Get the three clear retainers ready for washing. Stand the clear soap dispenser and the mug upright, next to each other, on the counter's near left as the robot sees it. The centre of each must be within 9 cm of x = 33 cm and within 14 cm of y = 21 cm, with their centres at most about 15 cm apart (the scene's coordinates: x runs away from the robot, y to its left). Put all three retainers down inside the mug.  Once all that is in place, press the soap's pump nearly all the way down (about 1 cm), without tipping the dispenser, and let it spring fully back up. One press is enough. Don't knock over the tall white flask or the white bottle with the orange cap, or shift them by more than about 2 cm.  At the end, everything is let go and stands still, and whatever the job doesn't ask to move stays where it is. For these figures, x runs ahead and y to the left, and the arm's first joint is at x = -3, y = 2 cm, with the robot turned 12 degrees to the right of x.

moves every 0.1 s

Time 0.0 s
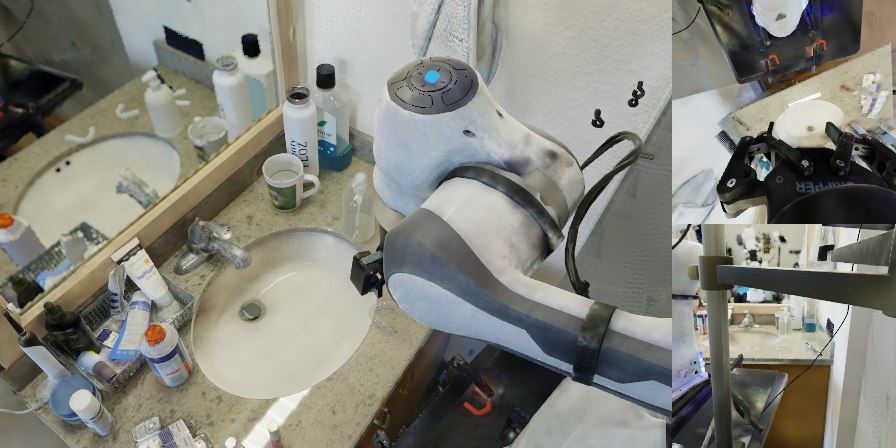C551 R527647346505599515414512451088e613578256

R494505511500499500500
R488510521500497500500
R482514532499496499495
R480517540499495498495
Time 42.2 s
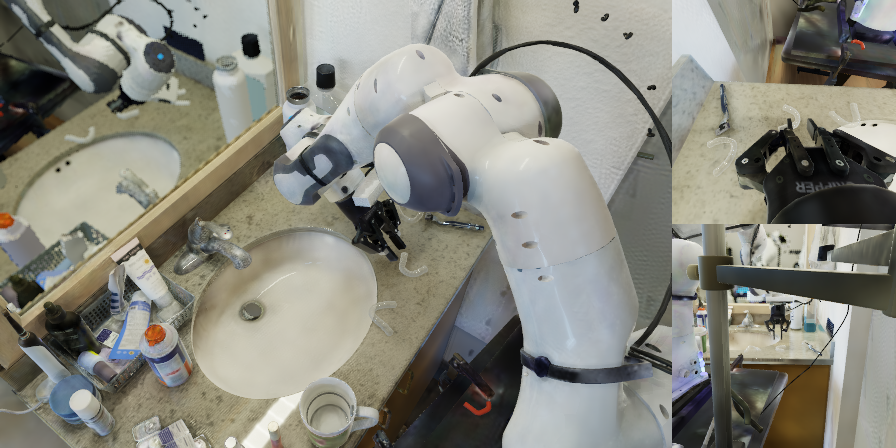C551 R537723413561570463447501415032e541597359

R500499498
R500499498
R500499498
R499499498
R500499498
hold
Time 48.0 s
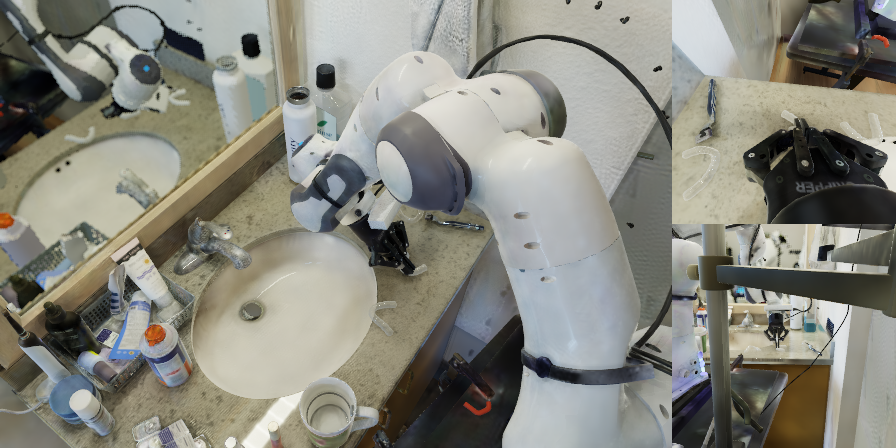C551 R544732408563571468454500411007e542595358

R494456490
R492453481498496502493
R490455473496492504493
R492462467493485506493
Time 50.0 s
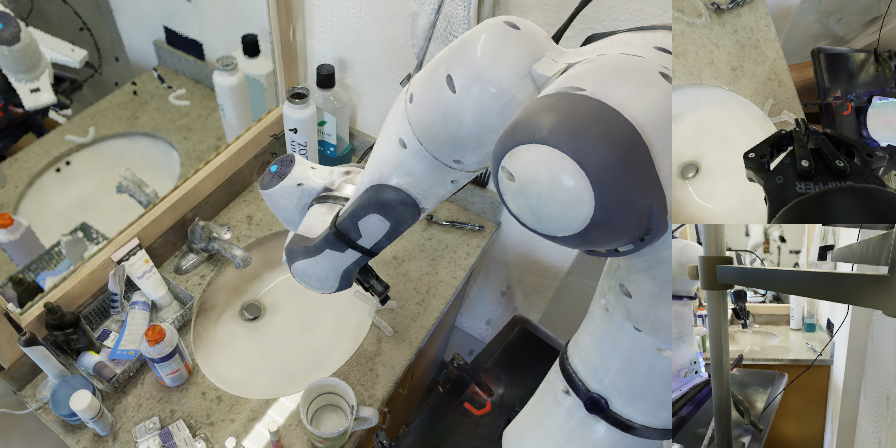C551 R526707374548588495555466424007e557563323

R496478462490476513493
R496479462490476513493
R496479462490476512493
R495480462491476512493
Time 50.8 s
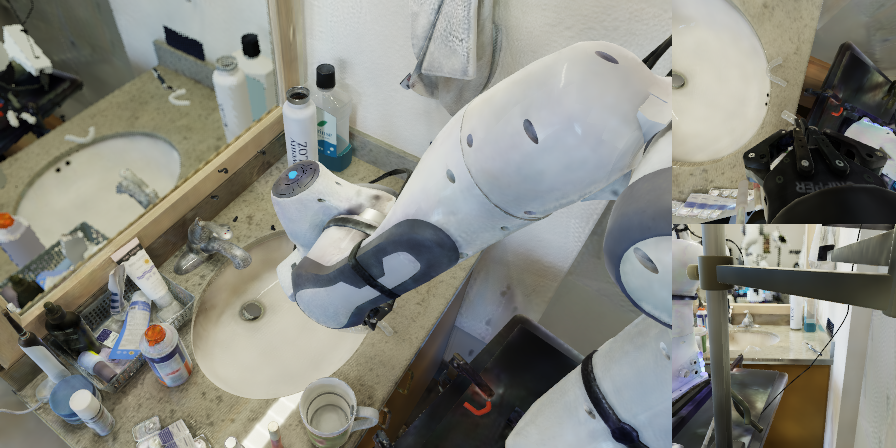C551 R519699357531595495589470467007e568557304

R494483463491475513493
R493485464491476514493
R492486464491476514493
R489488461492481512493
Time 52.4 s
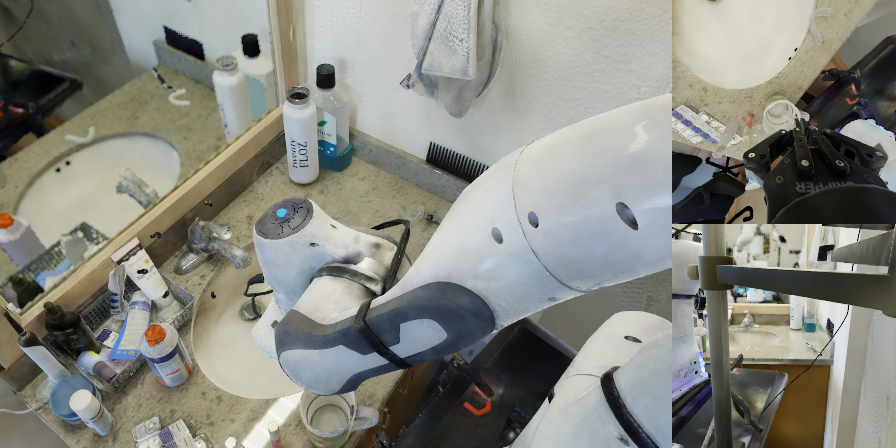C551 R506695332518598492598482504007e577557293

R495496482499502502493
R496496485499502502493
R498496488499502502493
R499496490499502502493
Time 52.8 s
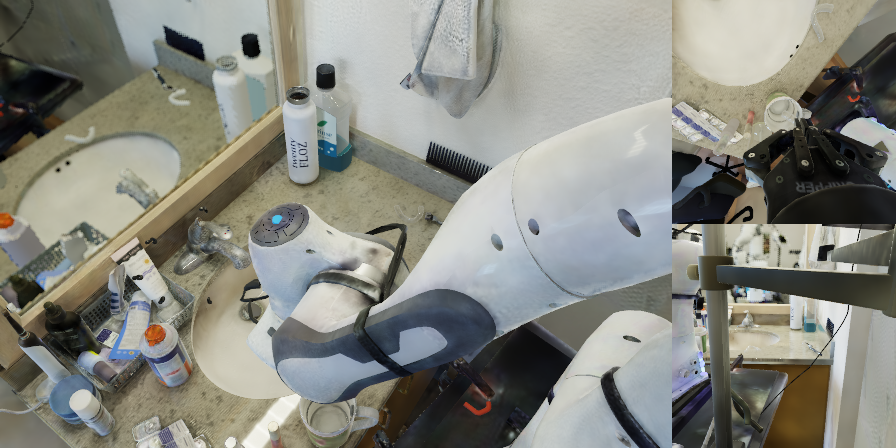C551 R506695330519598492598482504007e577557292

R499496491499502503493
R499496491499502503493
R499496491499502503493
R500496493
R502497495
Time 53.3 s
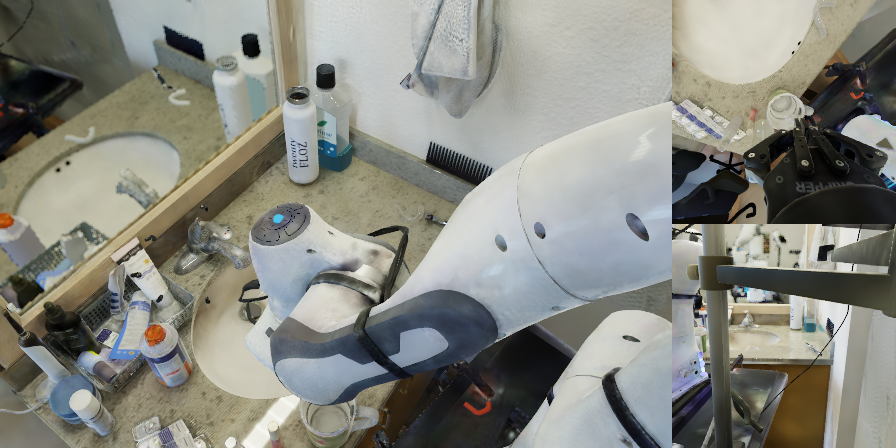C551 R504694328517598491599484503007e578557292

R504498497
R503500499
R502500500
hold
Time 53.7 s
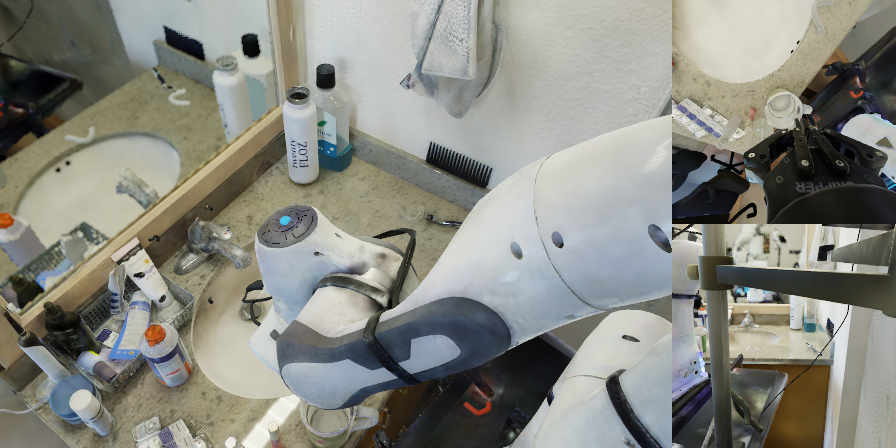C551 R506694328516598491599484502007e580557290

hold
hold
hold
hold
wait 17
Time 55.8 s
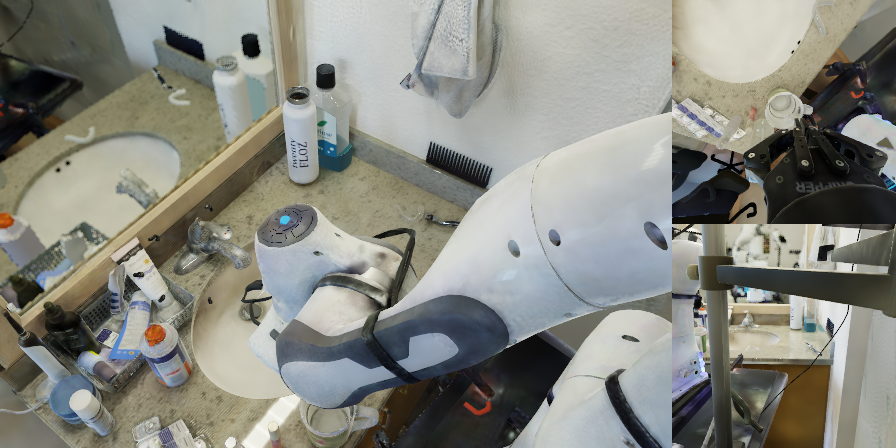C551 R505694328516598491599485503007e579557291

hold
R500510502
R500520503
R500529503
R502534503
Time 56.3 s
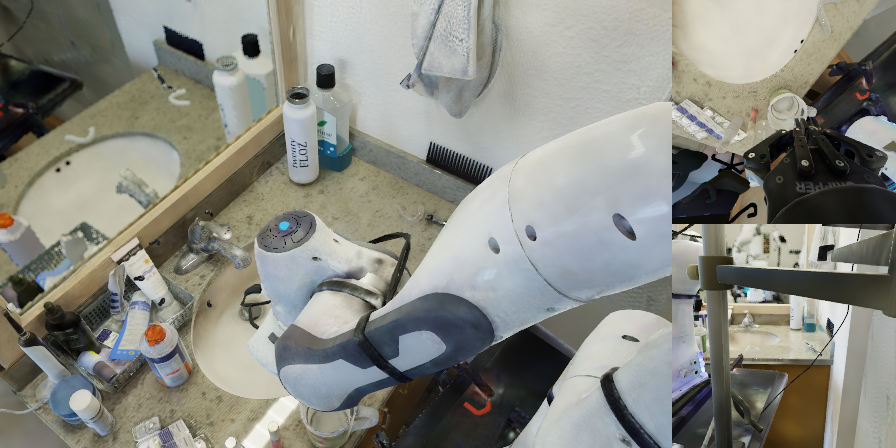C551 R504698328515598490599485503007e575557294

R504536503
R505535503
R505526504
R506523504
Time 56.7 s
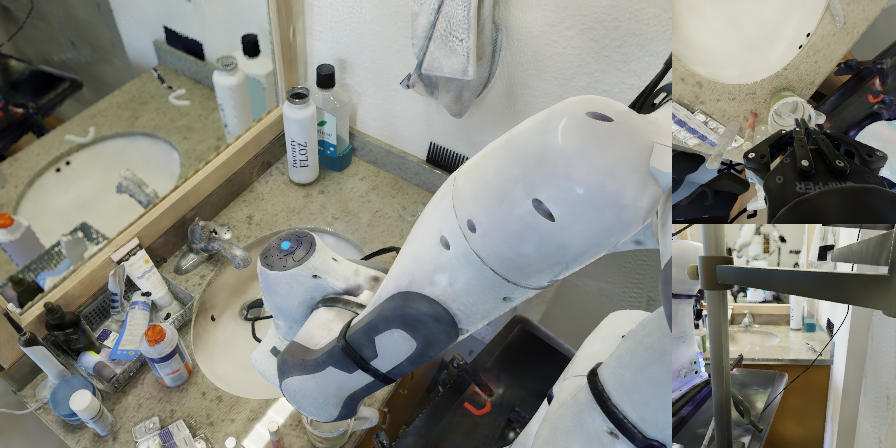C551 R504707327515598489599485503007e568557300

R505520505
R505518505503501499493
R505516505503501499493
R505514504502501498493
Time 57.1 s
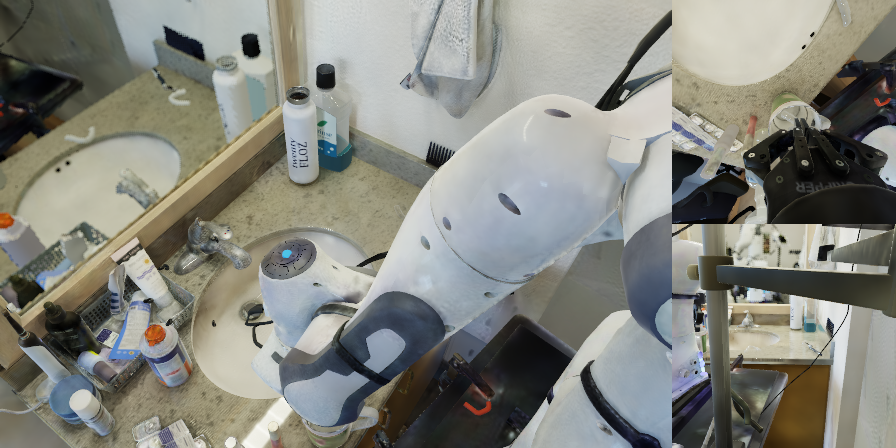C551 R503711328515598489599486504007e564558303

R507515503502502498493
R507518502502502498493
R508520502502502498493
R509522501501502497493
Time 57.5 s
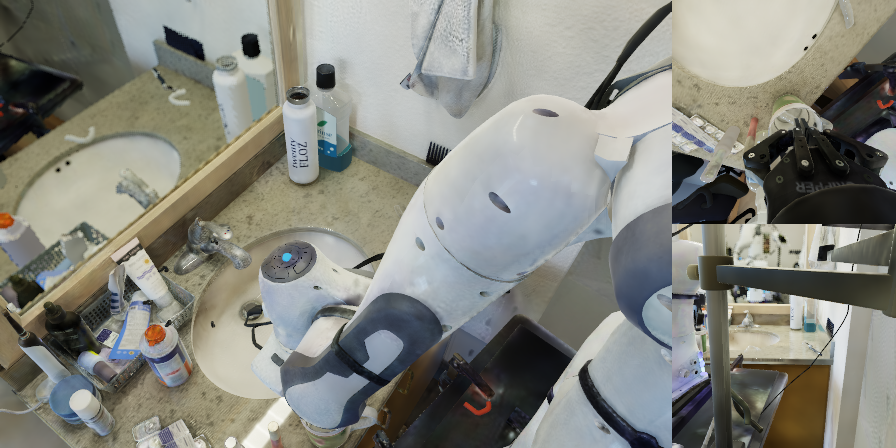C551 R503712329514599490599486504008e562558304

R509519501501502497493
R509516500501502497493
R506510501501502498514
R504504503502502499508
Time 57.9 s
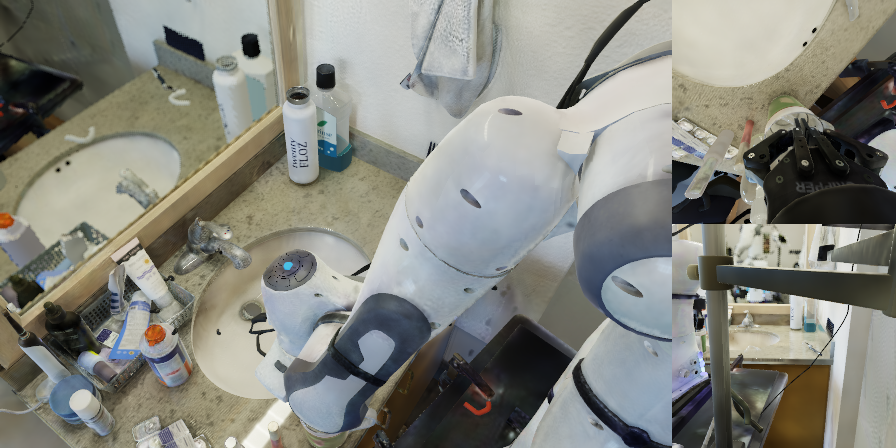C551 R505717328516598489599484504012e559559307

R502501504502502499507
R502500504503502500500
R502500503
R501500501
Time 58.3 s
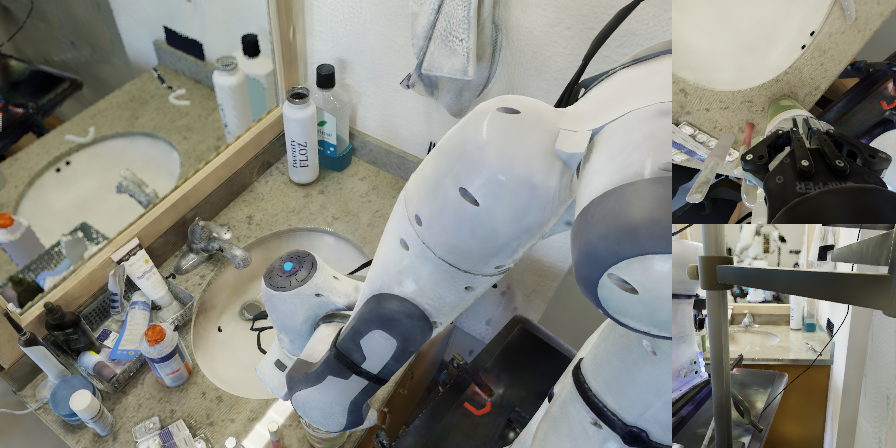C551 R505717329516598490599484502015e559559307

R502500500
R502500499
R502500499
R502500499
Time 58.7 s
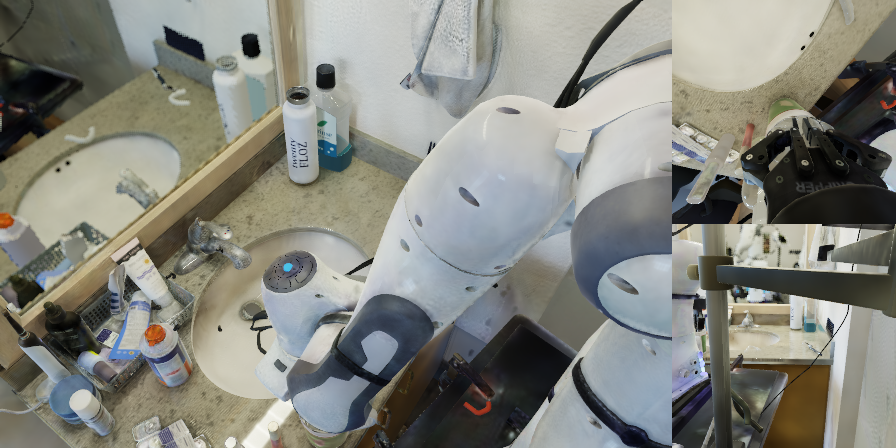C551 R505717329516598491599484502015e559559307

R502500499
R502499499
hold
hold
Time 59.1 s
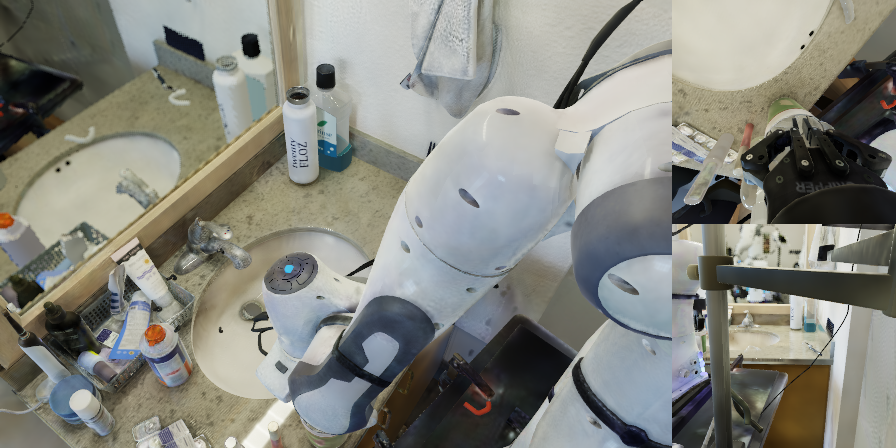C551 R505717329516598491599484502015e559559307

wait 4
R500486500
R500473500
R501461500
R500452498
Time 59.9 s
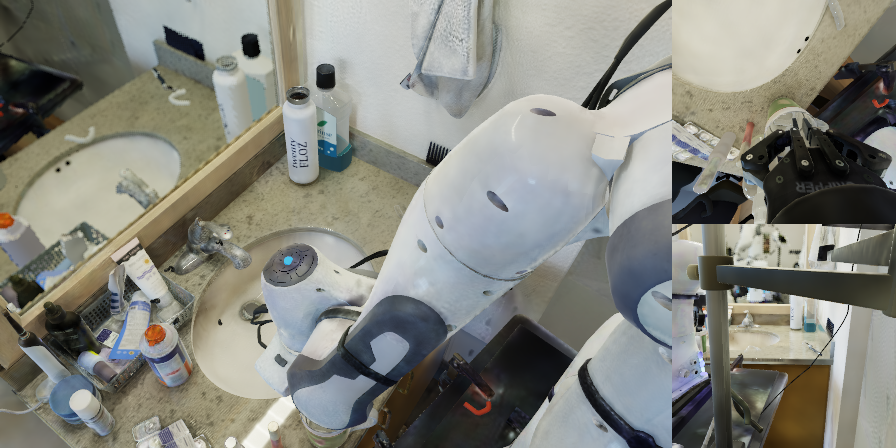C551 R505711330516598492599484501015e564558303

R500452501501500500500
R499455503502501500500
R499467508507505499500
R499479514513509498500
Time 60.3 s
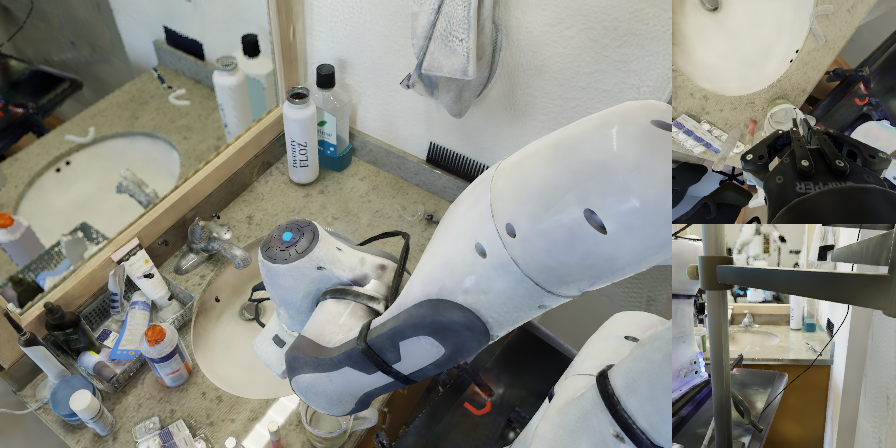C551 R506700333516599498599484496015e574557294

R501489520517511496505
R503496524519513495505
R503499527520514496506
R501500529520514497500
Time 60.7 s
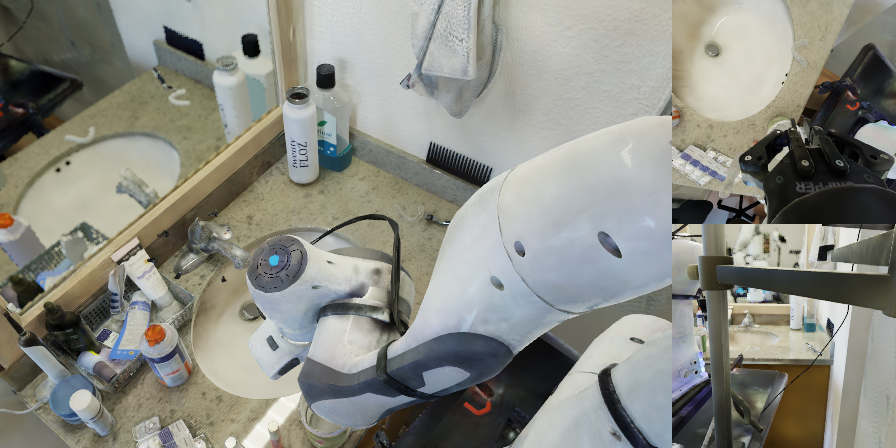C551 R508698341521596516596482480021e574557291

R499501529520514497500
R496502528520514498500
R494504527519514498505
R493505527519514498505
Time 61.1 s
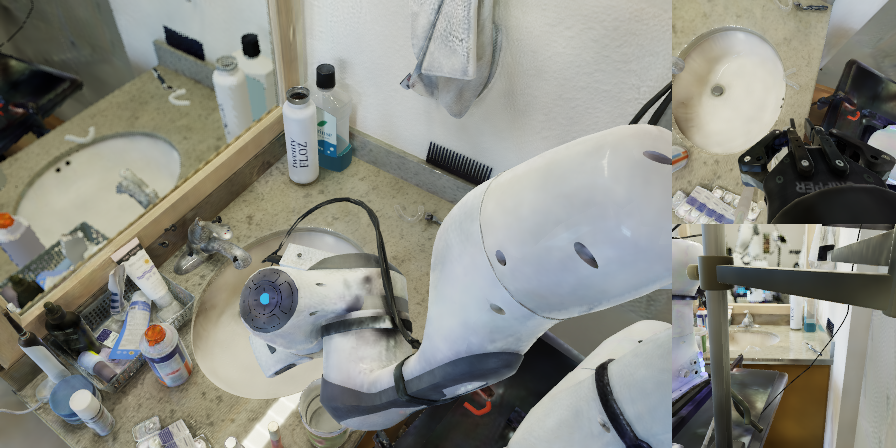C551 R510697350527589536592487463025e571557291

R493507526518514497506
R493508525518515497500
R492511524518515497500
R492513524518515497500
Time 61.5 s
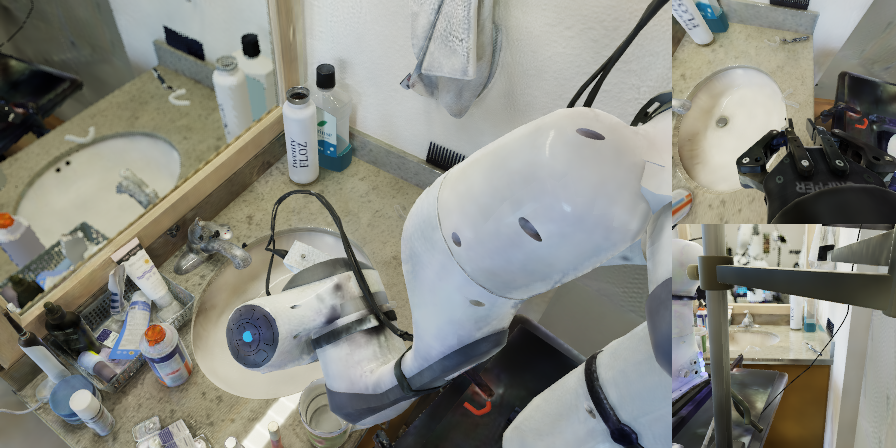C551 R512697358535578551586494449029e564558297

R492518525515513497500
R493522526511511498500
R496530528505508499500
R500535531501506499500
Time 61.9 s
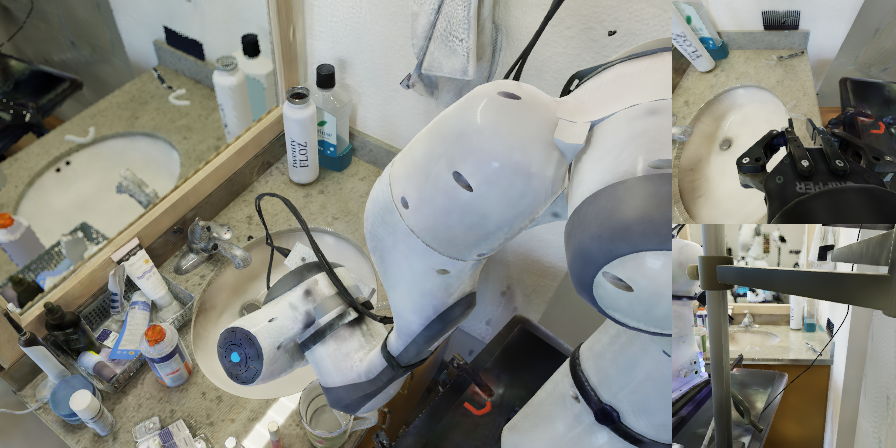C551 R513701366541570558581501442029e557560310

R504540531499504499500
R506542529498503499500
R502534519498503499500
R501533515498502500500
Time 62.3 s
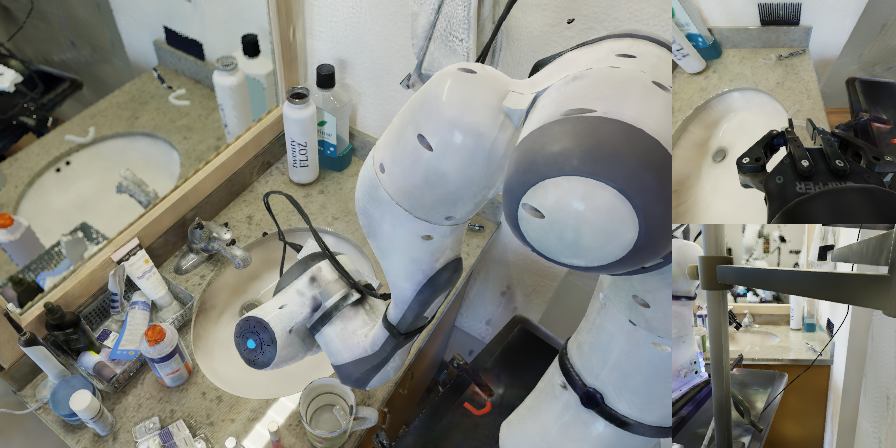C551 R517710374543570557580501440029e553564321

R499530513
R500528514
R499526512
R499525511
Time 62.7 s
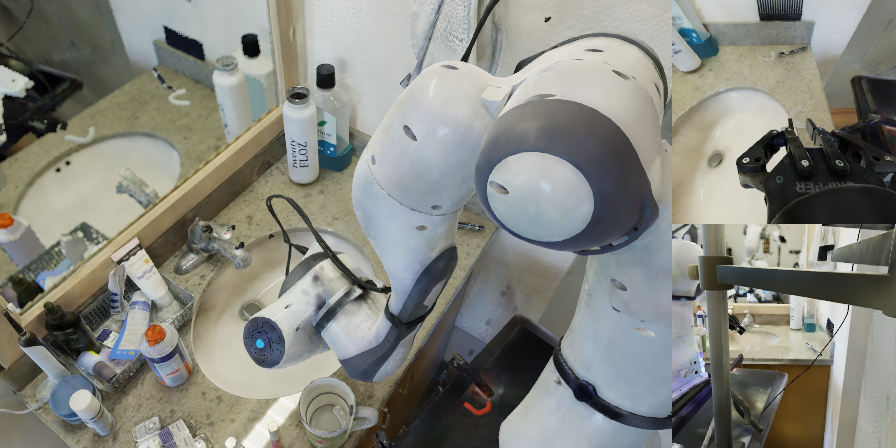C551 R519715377543570558580501440029e551566327

R498523509
R498521508
R497520508
R497519508
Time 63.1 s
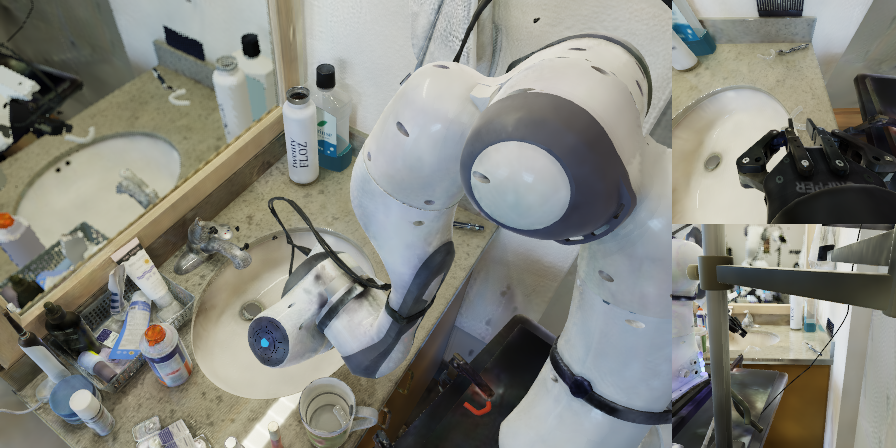C551 R520718379543570558580501440029e550568330

R498519508
R498518507
R497516506
R496514504
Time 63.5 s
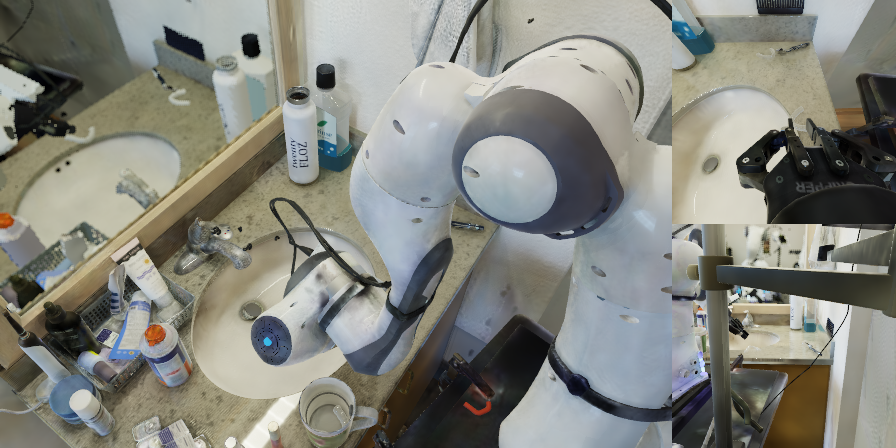C551 R521720380543570558580501440029e549569332

R495513503
R495512503
R496511503
R496510502
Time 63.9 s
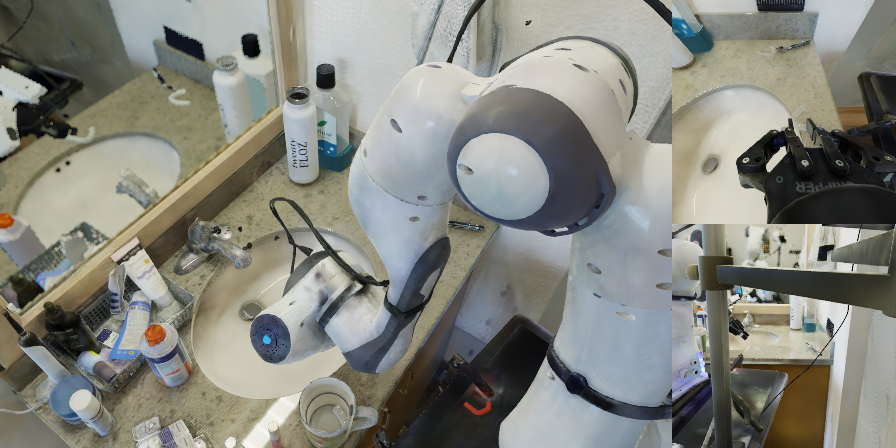C551 R520721380543570557580500439029e548570334

R497508501
R498505500
R498501500
hold
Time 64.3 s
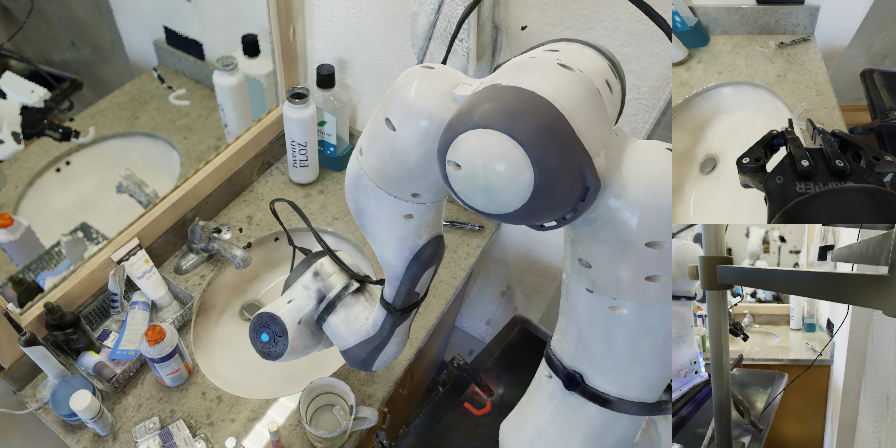C551 R520724381543571555579500439029e547572336

R499497500
R500497499
R501497499
R502497500
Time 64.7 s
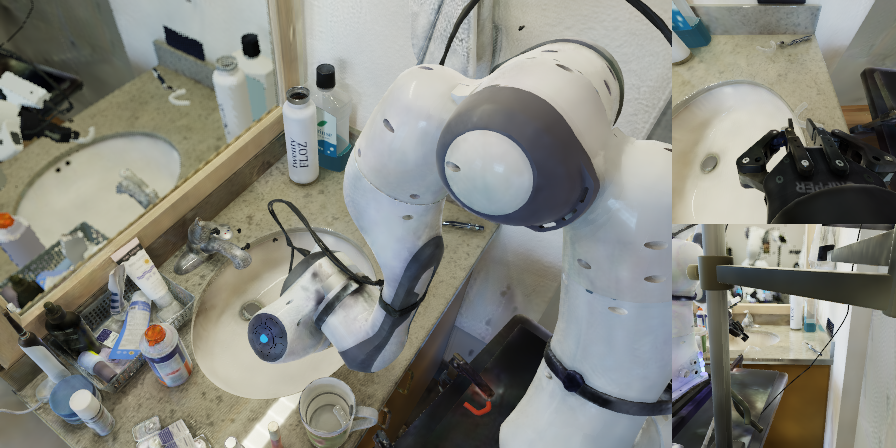C551 R519724381543571556579500439029e547572336

R502497500
R502497500
R502497500
R502497500
R502497500
R502497500
R502498499
R502498499
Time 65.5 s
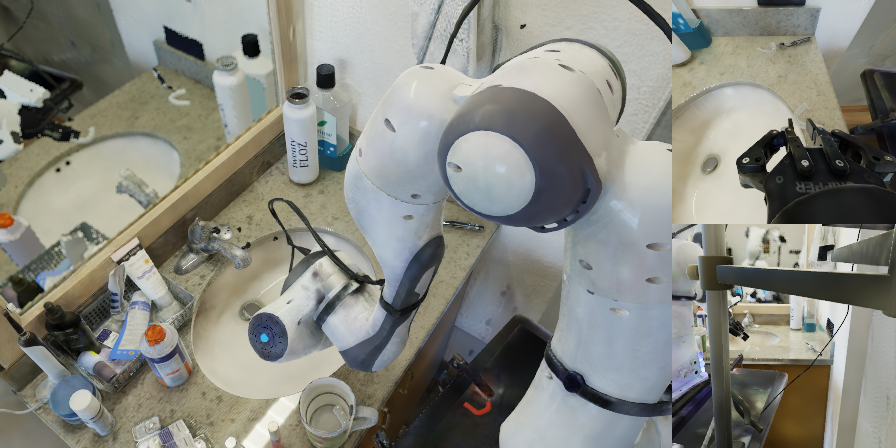C551 R519723381543571556579500439029e547572335

hold
hold
hold
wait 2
R504506505499496500500
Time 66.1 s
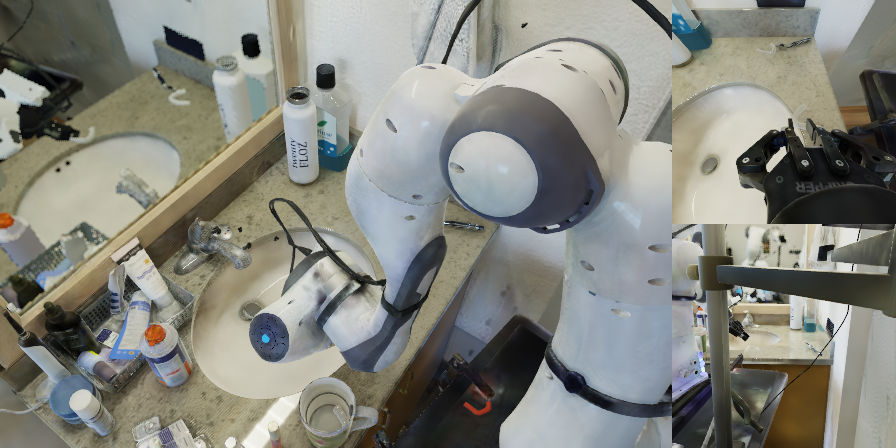C551 R520723381543571556580500439029e548571335

R508510511499492500500
R512515516499489500500
R514519517499488500500
R510516511499492501500
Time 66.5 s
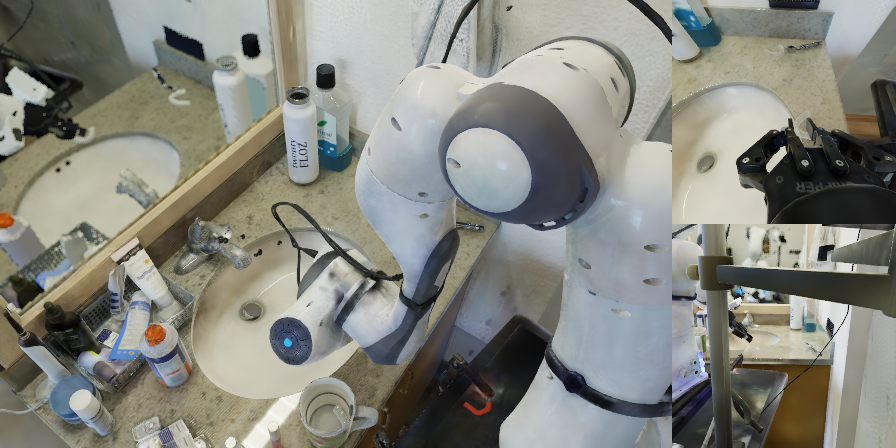C551 R523725385537570561586500448029e548572336

R506518507498495501500
R503520504498498501500
R501522503
R500523502
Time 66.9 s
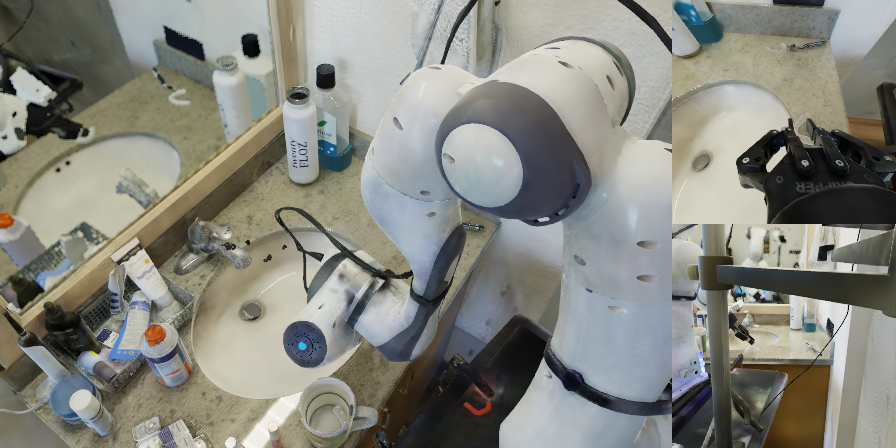C551 R525727386535570562587500451029e548573338

R499521502
R497520504
R496520505
R496520505
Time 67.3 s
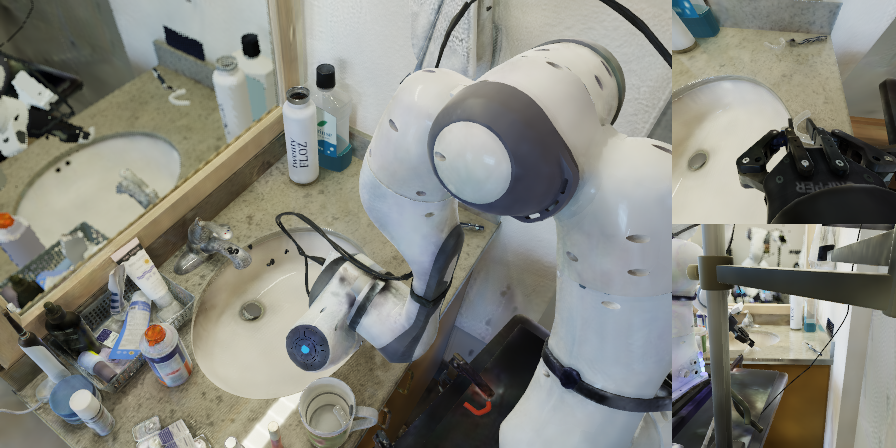C551 R525730386535570562587500451029e547574340

R496518505
R496515505
R496510505
R496507505
